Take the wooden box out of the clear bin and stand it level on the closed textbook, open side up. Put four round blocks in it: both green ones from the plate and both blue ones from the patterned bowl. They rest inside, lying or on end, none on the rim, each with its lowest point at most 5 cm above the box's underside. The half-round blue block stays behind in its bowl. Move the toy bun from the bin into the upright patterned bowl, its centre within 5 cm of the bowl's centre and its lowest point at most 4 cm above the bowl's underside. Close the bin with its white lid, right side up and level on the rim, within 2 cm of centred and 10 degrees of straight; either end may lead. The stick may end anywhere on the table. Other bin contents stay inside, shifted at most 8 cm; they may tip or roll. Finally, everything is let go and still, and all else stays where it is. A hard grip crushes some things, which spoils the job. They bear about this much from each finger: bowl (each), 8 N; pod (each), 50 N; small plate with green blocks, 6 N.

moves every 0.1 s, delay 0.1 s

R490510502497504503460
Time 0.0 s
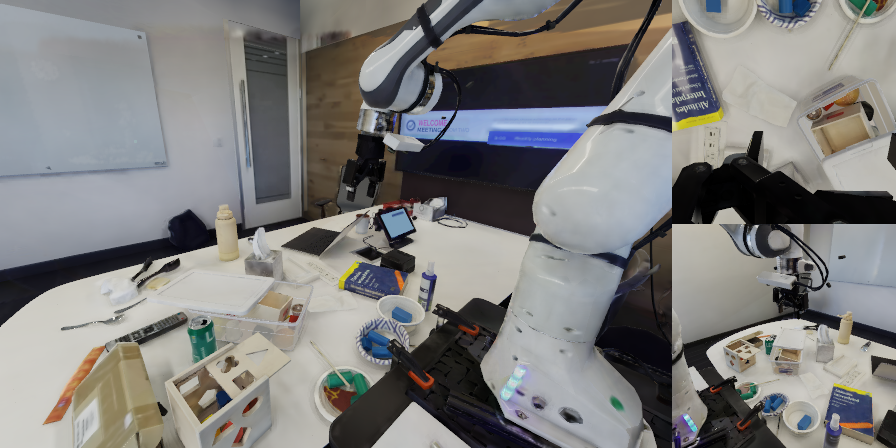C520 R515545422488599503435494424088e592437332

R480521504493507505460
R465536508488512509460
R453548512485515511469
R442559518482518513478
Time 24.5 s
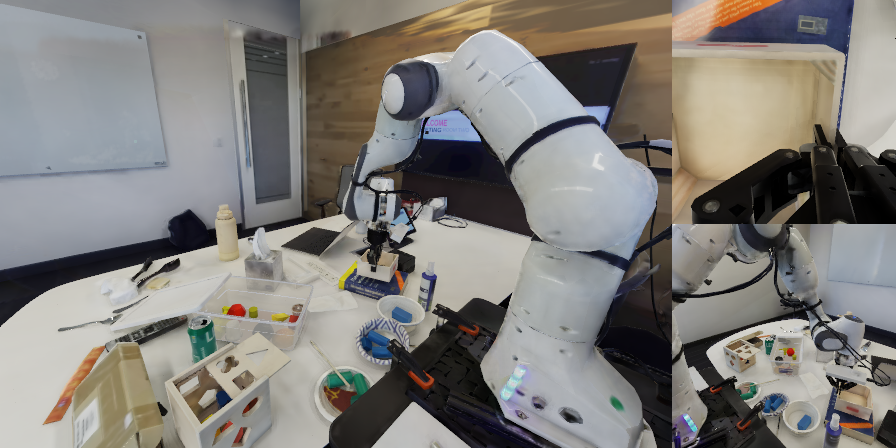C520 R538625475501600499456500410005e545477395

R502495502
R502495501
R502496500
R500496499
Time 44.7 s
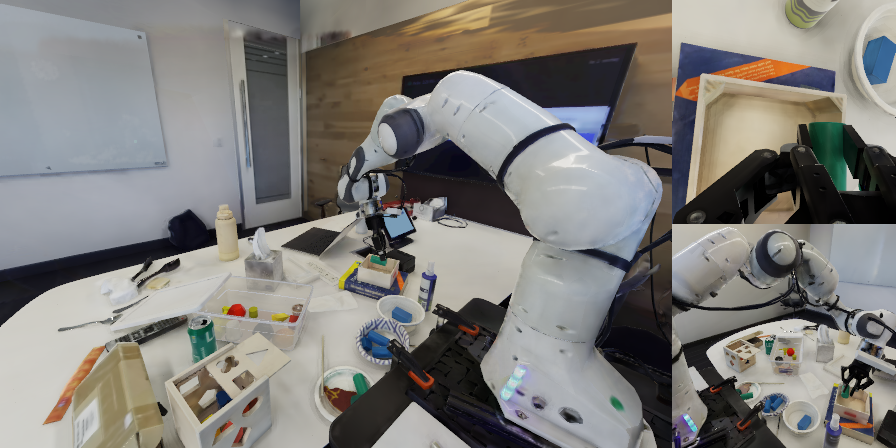C520 R550615484525587458461469413028e549500407

R493505527495505501490
R489505516497504501490
R485503507
R483500501
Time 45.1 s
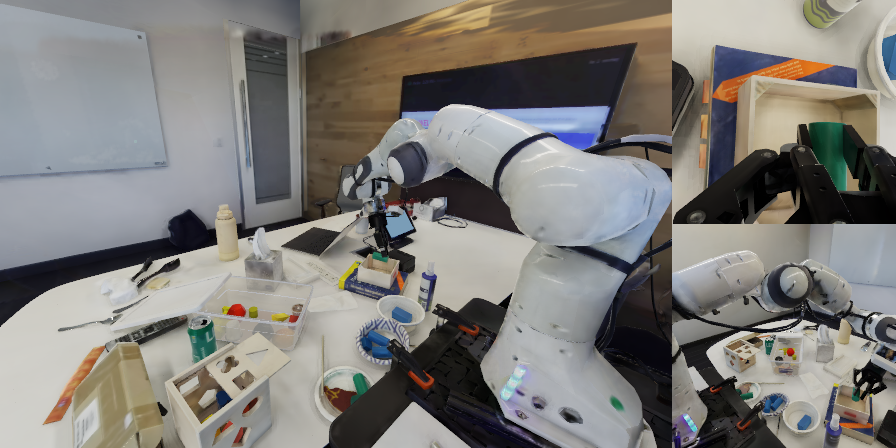C520 R552617490523586455459466415028e555512412

R483498498
R485497497
R489497497
R494498498
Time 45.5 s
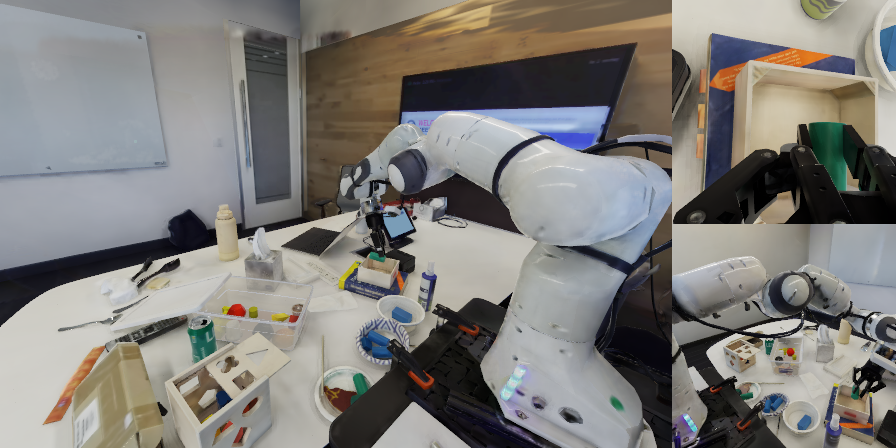C520 R548617490523586454459465416028e555515412

R498499499
R500500499
hold
hold
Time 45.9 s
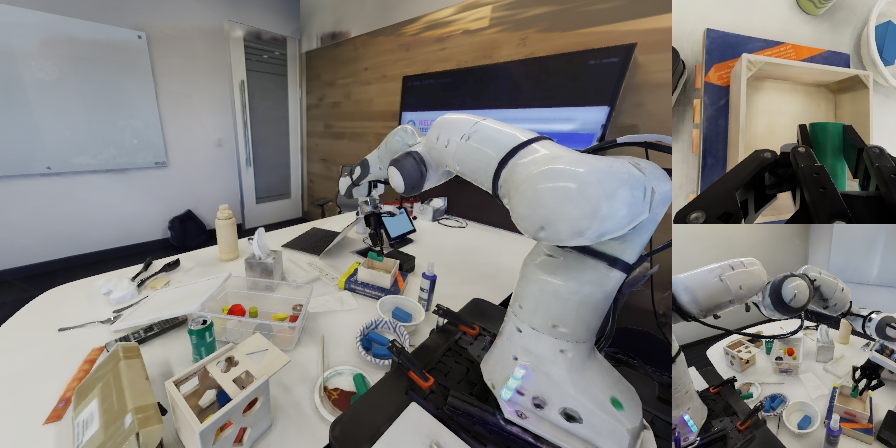C520 R547617489522586453458465416028e554515412

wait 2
R502507493505500497490
R504514487511500495490
R505519481513500493490
R506518471513501493490
R510519468509501495490
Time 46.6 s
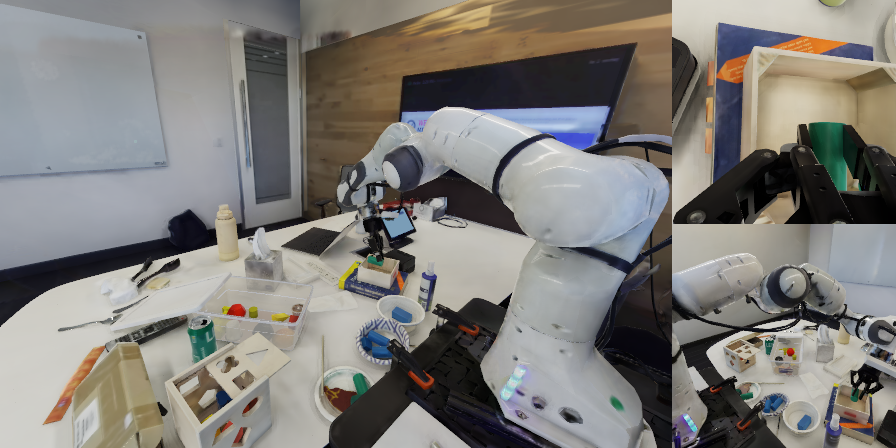C520 R547625489528589464456479413028e549510409

R514521468505501497490
R517519472
R517518478
R513514482
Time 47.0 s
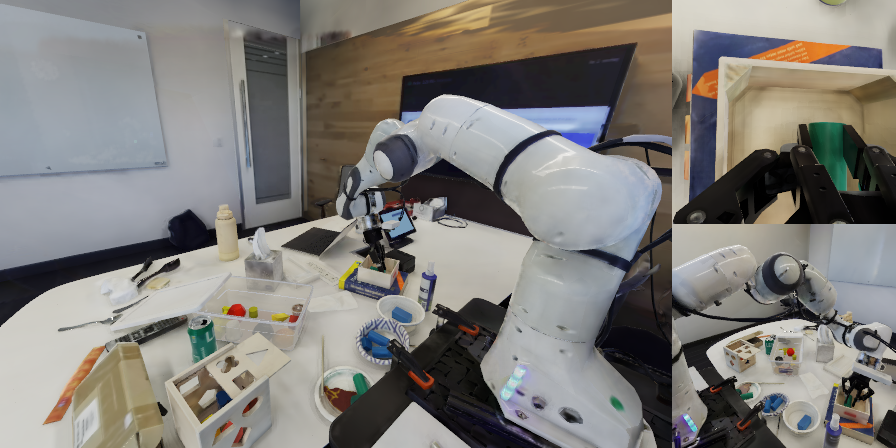C520 R551632483530589466455482413028e544506406

R507510484
R502505488
R499503489
R499503490501498502514
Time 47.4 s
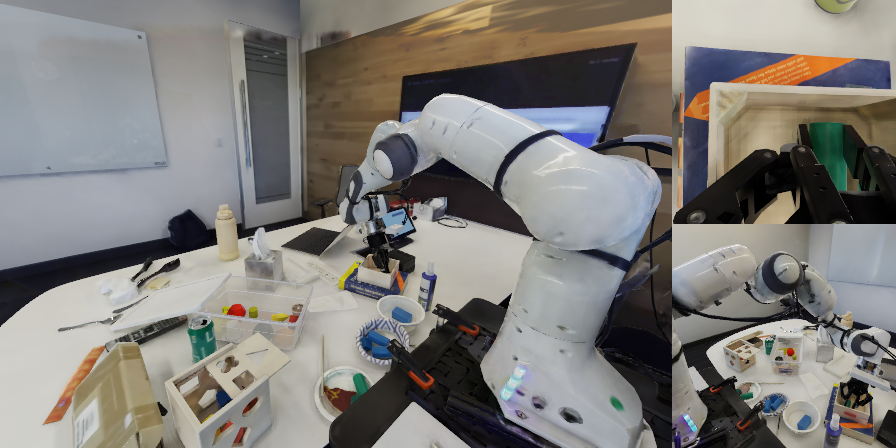C520 R553634481530589466454483413028e544505406

R499503490501498502507
R499503490501498502507
R499502491
R499499491
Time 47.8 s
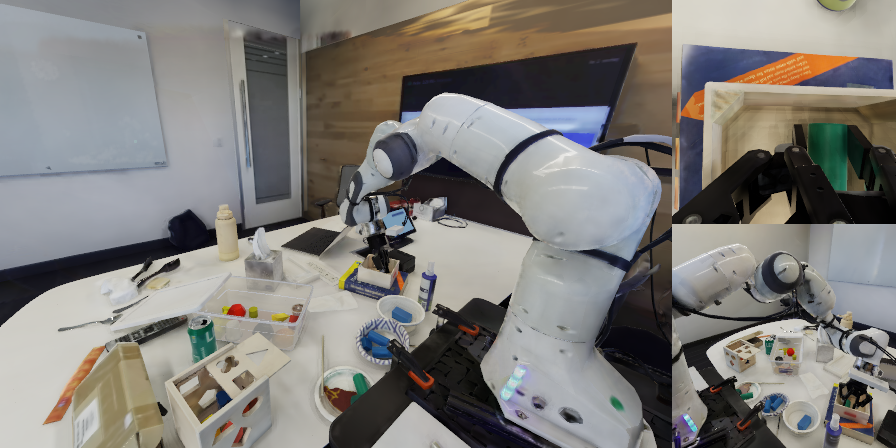C520 R552635481530590468454483413035e544504405

R501497492
R503497494
R504498497
R503500499
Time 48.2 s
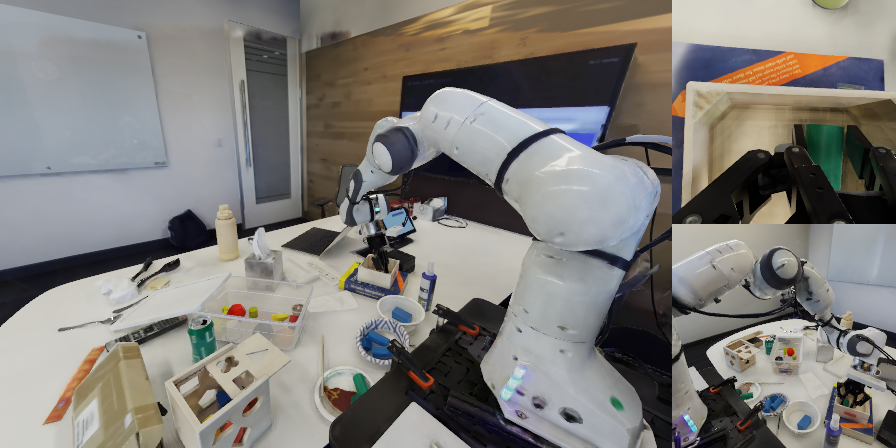C520 R552634479529590468455483412035e543502405

R502501501
R501502502
R501502502
R501502503
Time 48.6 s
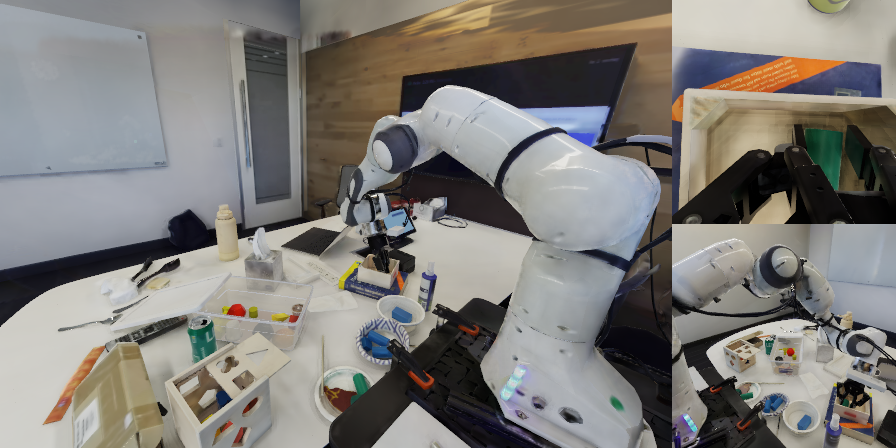C520 R553634478529590467456482412035e543501405

R501501503
R500502503
R500502503
R500502503
R500502503
R500502502
R500502502
R500502502
R500502502
